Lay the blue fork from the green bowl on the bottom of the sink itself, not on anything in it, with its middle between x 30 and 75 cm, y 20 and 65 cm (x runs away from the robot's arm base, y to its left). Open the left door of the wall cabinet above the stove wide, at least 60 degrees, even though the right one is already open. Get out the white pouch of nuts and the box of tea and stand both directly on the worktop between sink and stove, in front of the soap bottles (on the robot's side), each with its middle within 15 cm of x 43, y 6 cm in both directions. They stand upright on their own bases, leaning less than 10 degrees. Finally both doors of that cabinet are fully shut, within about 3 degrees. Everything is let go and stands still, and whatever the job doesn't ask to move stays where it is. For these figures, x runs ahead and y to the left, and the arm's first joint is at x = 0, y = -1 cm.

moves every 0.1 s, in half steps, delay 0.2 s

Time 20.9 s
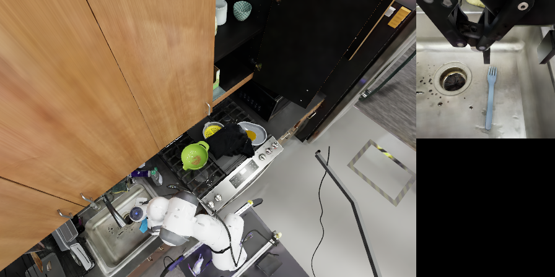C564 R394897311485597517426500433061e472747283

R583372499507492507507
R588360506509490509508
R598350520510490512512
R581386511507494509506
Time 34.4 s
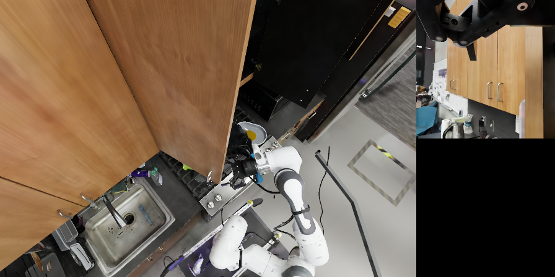C564 R508747325406529483518502402089e597784234

R456502434499486494500e477476468
R456502434499486494500
R448502433499484492500
R444502434501484492500
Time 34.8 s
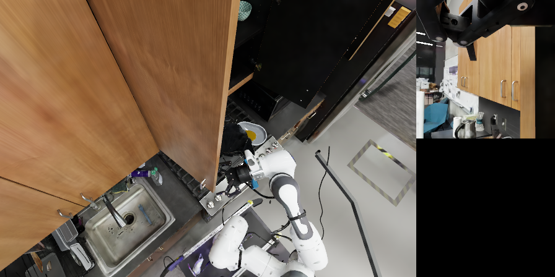C564 R501747315408531477525502403089e595784231

R443500440501482492500e482466489
R444500446501482494500e483462493
R448500457499484494500
R452500468499486494500
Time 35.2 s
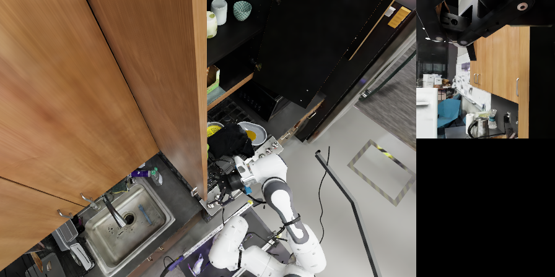C564 R493747305411534470533502405089e594782229

R459500477499488494500
R464498482499490494500
R466496484501490494500
R468494485501490496500
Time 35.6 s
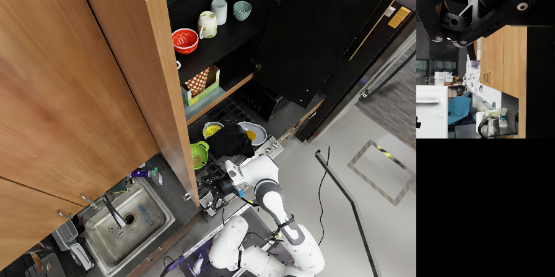C564 R486747299414536465539502408089e593779229

R494494511501492496500
R517494535
R529494545
R540494553
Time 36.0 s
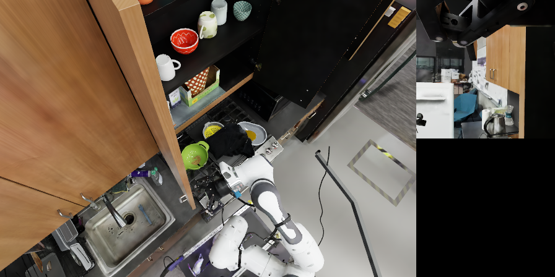C564 R483747297416537461542502409089e593777231

R541496549
R537498545501498494500
R532500540501498494500
R528500537501498494500
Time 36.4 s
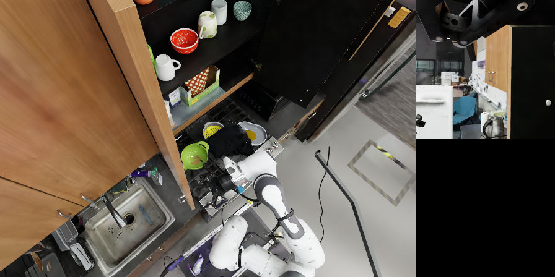C564 R487746302415535461542502409089e593776233

R525502532501498492500
R523502532501496492500
R524502530501496492500
R523502532501498492500
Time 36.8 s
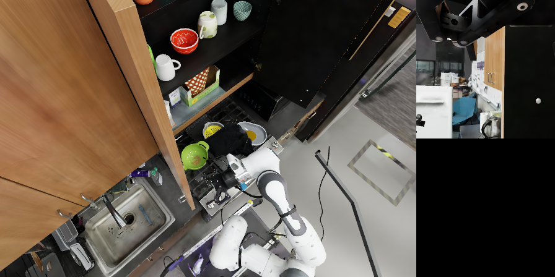C564 R490746305415535461542502409089e594776235

R520502528501498494500
R515502523501498494500
R511504518501498494500
R510504516501498492500
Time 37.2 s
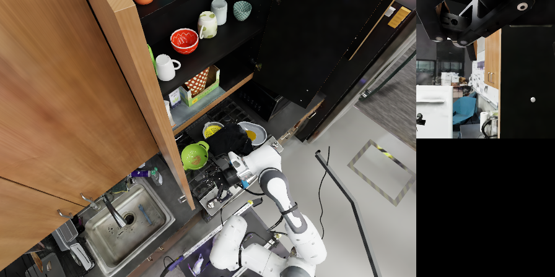C564 R492746307415535461542502409089e594775236

R510504516501498492500
R510504516501498492500
R508502515499498494500
R504500511
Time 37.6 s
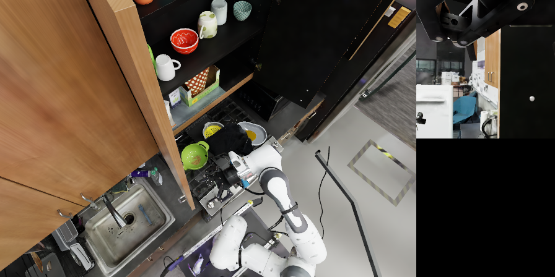C564 R493746307415536461542502409089e594775237

R503500507
hold
hold
hold
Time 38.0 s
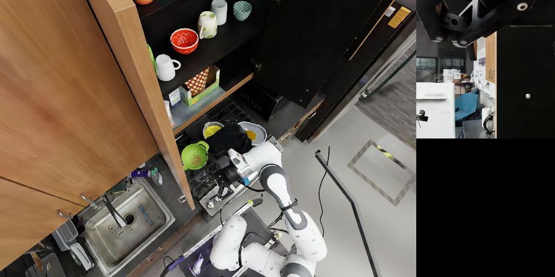C564 R493746309416538460543500410089e594772239

hold
hold
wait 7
R498504498
R498504498
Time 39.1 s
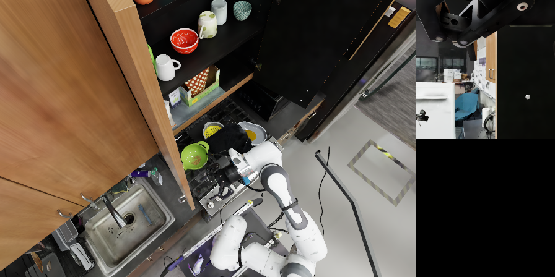C564 R494746309416538460543501410089e594772239

R498504500
hold
hold
hold
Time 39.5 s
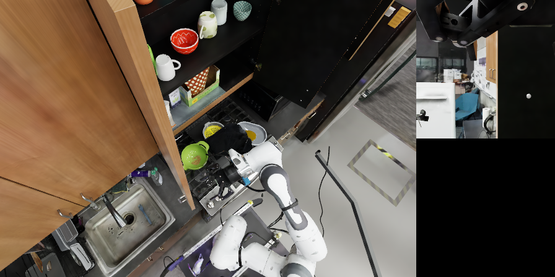C564 R494746309416538460543501410089e594773239

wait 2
R496496510500502500500e498494502
R486492534496510497500e491478507
R474484571493522495500e479454515
R461476619487534492500e464424525
R449470666482546487500e443390537
R440468709479558482500e421362552
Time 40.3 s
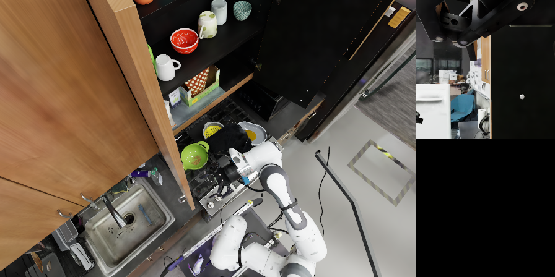C564 R492746313414537464539500408089e593771239

R432470744477566478500e396344566
R426474768478572474500e374334581
R441480701483552479500e394370568
R442484711487552480500e378374578
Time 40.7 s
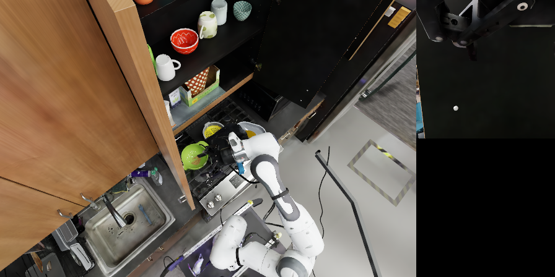C564 R486743340409539486510490401089e586758243

R443484730489560480500e363384585
R444486760493570481500e342388598
R441490768495572479500e325396607
R448492696497552483500e358424587
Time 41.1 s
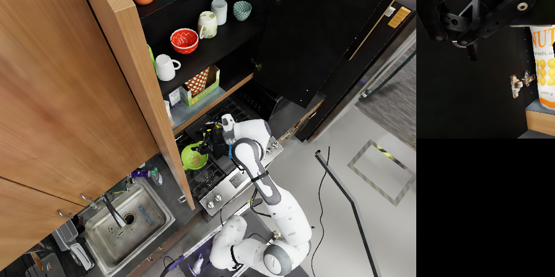C564 R480743371413548511480485403089e571742252

R445494690501550482500e354438590
R448492686506550485500e354454590
R449486688510552485500e350466591
R445490678512548486500e350476589
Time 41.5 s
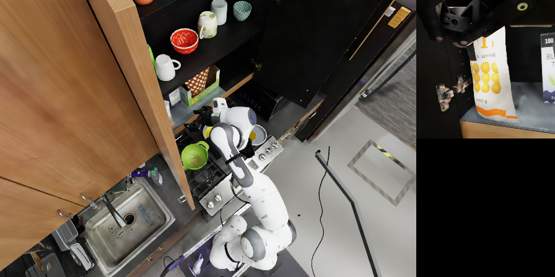C564 R475745401425556535451488413089e552731264

R445490655512540488500e361486583
R447488625511532492500e383496570
R457484588509524495500e412500553
R467478555506514499500e444502534
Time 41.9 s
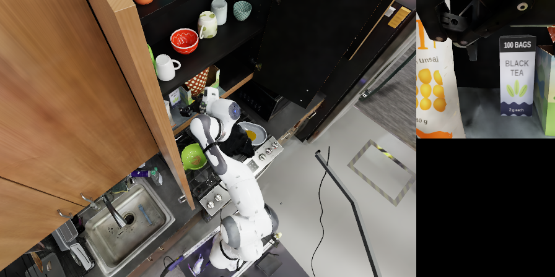C564 R470746423439559553433498426089e536727273

R475474530504508503500
R481472517503504505500
R482472509501504506500
R479474507501502506500
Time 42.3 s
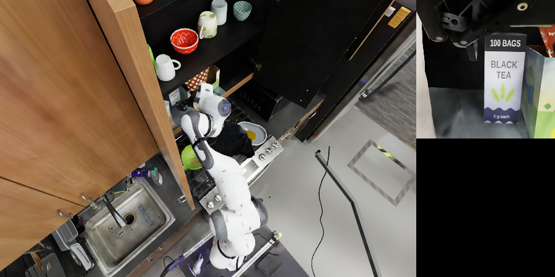C564 R468747431445560559428503430089e527727278

R475478504501502506500
R475482504
R481490505
R489496504
